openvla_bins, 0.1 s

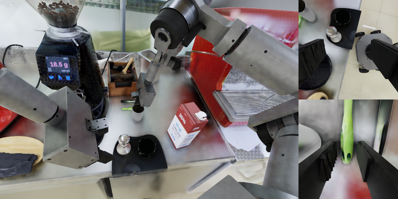R -58 35 736, -32 68 66, -22 -73 65, 32. L -120 119 380, 27 54 79, 38 70 -61, 72. Base. Head -30 48. Camera 574, 14 -69 -71

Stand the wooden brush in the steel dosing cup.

128 128 128 128 128 128 108 128 128 128 128 128 128 255 128 128 128 128 128
